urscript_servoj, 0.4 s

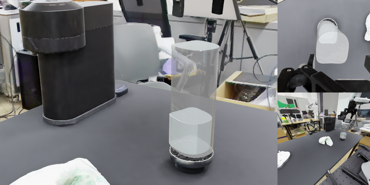R joints -12 -16 -17 -138 -3 125 -9, 401 -224 304, 4 0 -100, 33 94 2, 84. Camera 111 330 381, 57 -75 -34, -80 -60 0
servoj([-0.2161, -0.2784, -0.3001, -2.4111, -0.0536, 2.1839, -0.1509])
rq_move(1)

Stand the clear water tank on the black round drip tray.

servoj([-0.2166, -0.2617, -0.2992, -2.3817, -0.0800, 2.1434, -0.1387])
rq_move(0)
